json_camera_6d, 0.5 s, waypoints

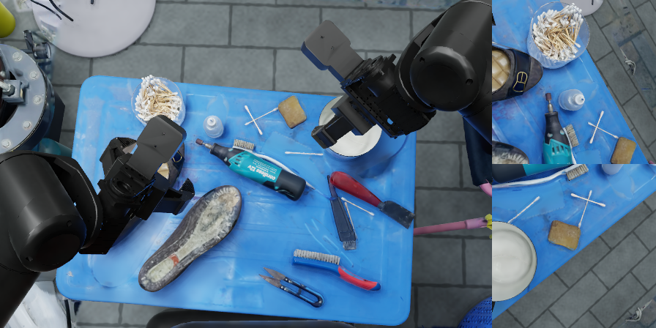R 149 -83 953, -16 2 99, 69 -71 13, 94. L -135 -1 949, 16 -27 95, 81 59 3, 94. Camera 1089, 0 -17 -98
{"right": {"position": [0.149, -0.083, 0.953], "rotation": [-0.706, -0.701, -0.098, 0.690, -0.713, 0.126], "gripper": 0.094}, "left": {"position": [-0.135, -0.001, 0.949], "rotation": [0.567, -0.764, -0.309, 0.808, 0.588, 0.027], "gripper": 0.094}}

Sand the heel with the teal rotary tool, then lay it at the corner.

{"right": {"position": [0.136, 0.000, 0.983], "rotation": [-0.897, -0.380, -0.225, 0.351, -0.923, 0.158], "gripper": 0.094}, "left": {"position": [-0.071, 0.124, 0.975], "rotation": [0.774, -0.624, 0.113, 0.634, 0.761, -0.137], "gripper": 0.094}}
